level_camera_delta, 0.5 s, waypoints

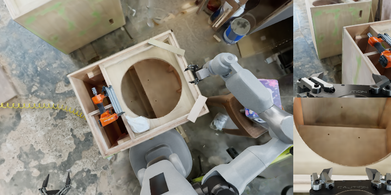R 248 993 174, -31 95 -1, -41 -13 90, 70. L -447 852 -348, -7 58 81, 100 0 8, 101. Camera 1807, 0 100 5, 100 0 0

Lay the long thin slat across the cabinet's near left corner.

R427491652482565525498
